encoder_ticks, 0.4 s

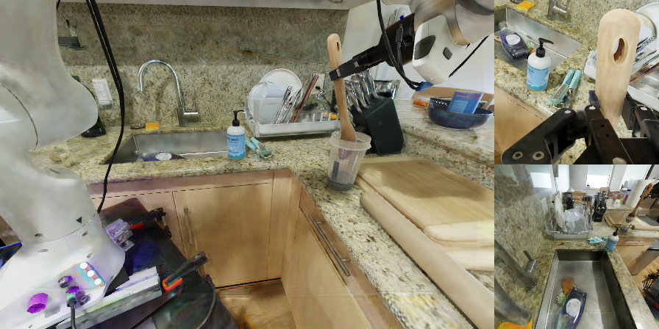R joints -58 29 20 -82 50 79 47, 576 -223 315, 24 88 -41, 96 -16 23, 27. Camera 50 -450 345, 62 64 -46, 72 -70 -1
1383,2382,2272,1120,2614,2942,2583,27

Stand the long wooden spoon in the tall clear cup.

1392,2399,2266,1101,2589,2971,2545,0
